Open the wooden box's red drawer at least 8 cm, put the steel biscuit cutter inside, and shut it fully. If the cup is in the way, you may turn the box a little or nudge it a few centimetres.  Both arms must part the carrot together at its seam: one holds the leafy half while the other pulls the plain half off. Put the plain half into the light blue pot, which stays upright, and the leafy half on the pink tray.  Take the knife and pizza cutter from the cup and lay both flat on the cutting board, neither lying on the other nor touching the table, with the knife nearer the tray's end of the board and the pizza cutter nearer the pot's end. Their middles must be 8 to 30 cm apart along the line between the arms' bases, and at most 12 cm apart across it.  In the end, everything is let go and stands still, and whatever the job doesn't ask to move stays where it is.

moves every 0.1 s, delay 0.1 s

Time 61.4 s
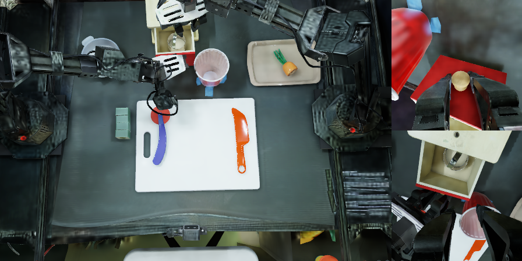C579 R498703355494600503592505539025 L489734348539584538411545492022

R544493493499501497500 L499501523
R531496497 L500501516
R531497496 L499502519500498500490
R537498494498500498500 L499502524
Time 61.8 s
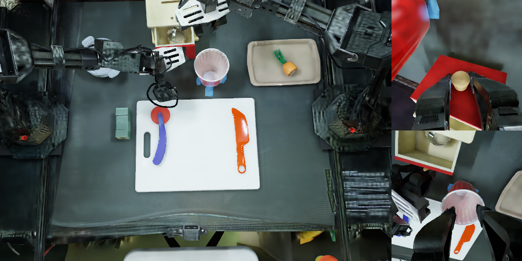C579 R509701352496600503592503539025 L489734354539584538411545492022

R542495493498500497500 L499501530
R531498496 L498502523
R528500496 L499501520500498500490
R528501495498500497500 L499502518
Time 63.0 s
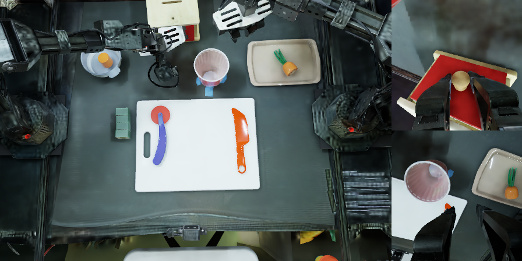C579 R530696348498600502592501539025 L488734369538584540411545490022

R513505499498501497500 L498501510
R513505500 L498501510
R510505501 L498502507
R507506501 L498502506
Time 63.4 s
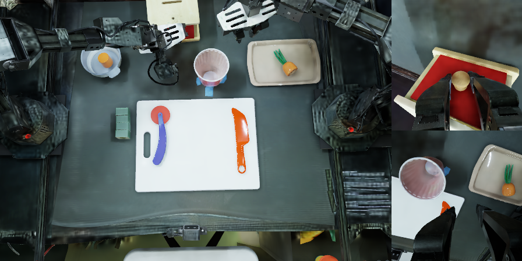C579 R533695347499600501592500539025 L488734370538584540411545490022

R505506501 L498502504
R505506501 L499501504
R505505502 L498502503
R505506502 L498502503
R503505502 L498502503
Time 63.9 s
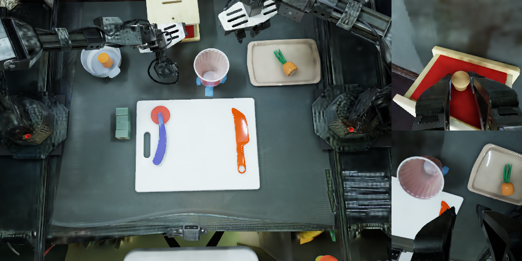C579 R533696348500600501592500538025 L488734371538584540411545490022

R502504501 L499501502
R501503500 L499501502
R500502500
hold
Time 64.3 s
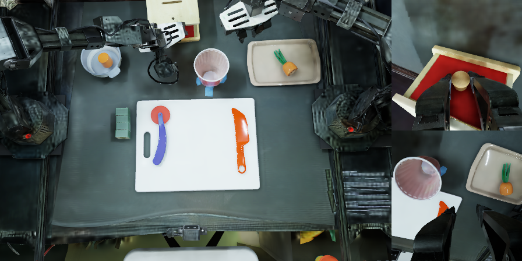C579 R534696348501600500592499538025 L488734371538584540411545490022

hold
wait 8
L499500500500499500518
L499500500500499500518
L500500500500500500514
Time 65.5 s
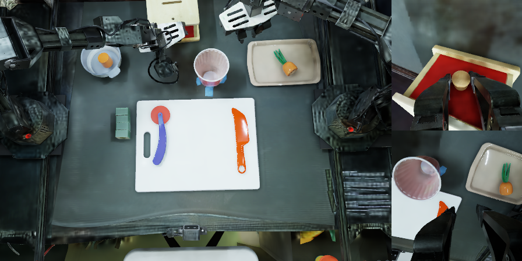C579 R534697348501600500592499538025 L487734371537584540411545489036

hold
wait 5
L497495496
L495490492
L489479485
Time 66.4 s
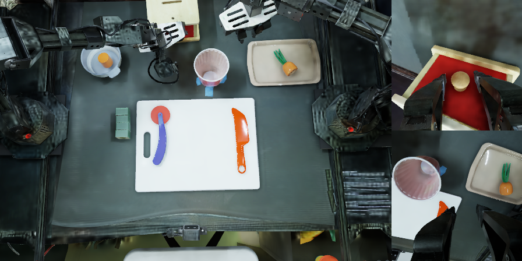C579 R534697348501600500592499538025 L487734371537584540411544489038

L484470478
L478463470
L473463464
L472467464
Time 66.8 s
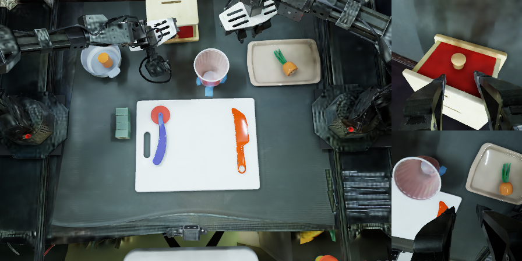C579 R534697348501600500592499538025 L480721366537583542412546487038

L473472466499502502500
L477480472499502502500
L482487475499503502500
L490496481499503502500
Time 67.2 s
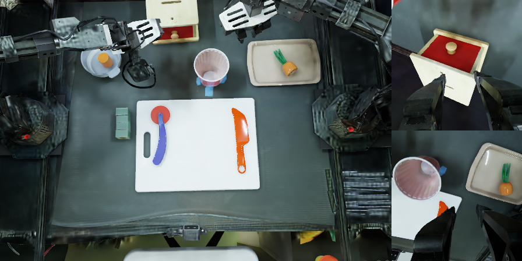C579 R534697348501600500592499538025 L472710360537583542412546487038

L495502485498503502500
L498506487498503502500
L499506489
L500506489
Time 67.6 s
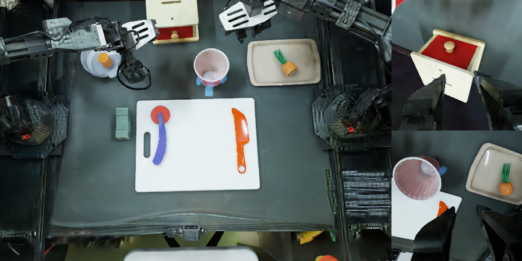C579 R534697348501600500592499538025 L471709359537583541412546488038

L499506489
L500504491
L500503494
L500501497
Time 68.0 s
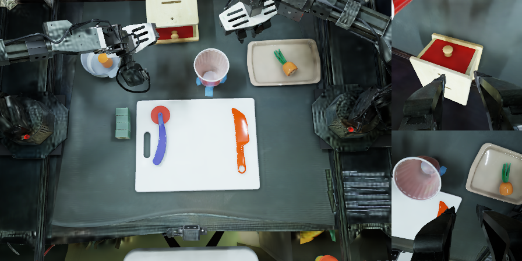C579 R534697348501600500592499538025 L471711356537584540411545489038

hold
hold
hold
hold
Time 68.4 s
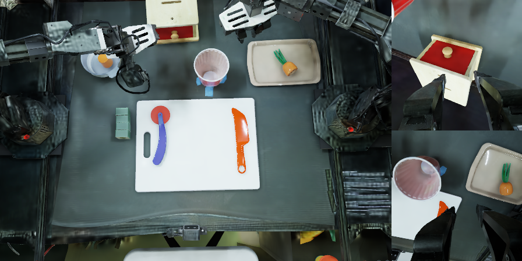C579 R534697348501600500592499538025 L471711356537584540411544489038

hold
hold
hold
hold
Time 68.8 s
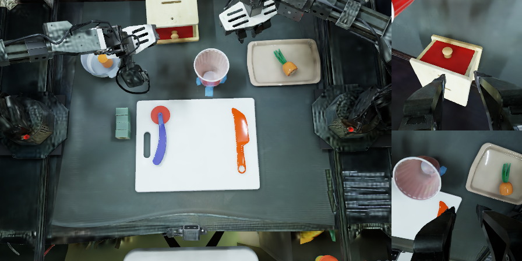C579 R534697348501600500592499538025 L471711356537584540411544489038

hold
hold
hold
hold
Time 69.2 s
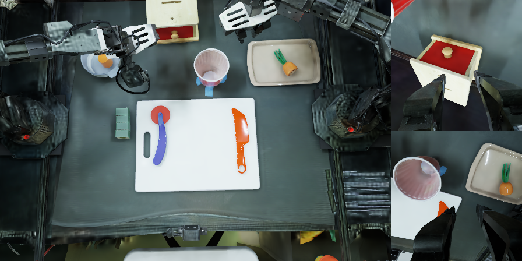C579 R534697348501600500592499538025 L471711356537584540411544489038

done
